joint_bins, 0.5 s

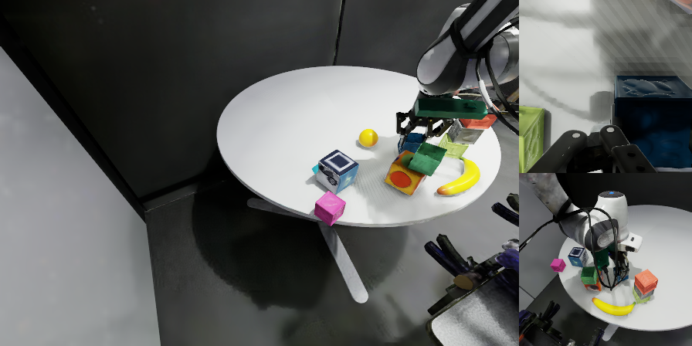R joints -3 41 -6 -122 12 161 22, 542 -105 51, -1 0 -100, 66 75 0, 48. Camera 217 516 524, 66 -24 -71, -42 -90 -8

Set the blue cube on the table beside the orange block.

128 130 128 129 128 129 128 23
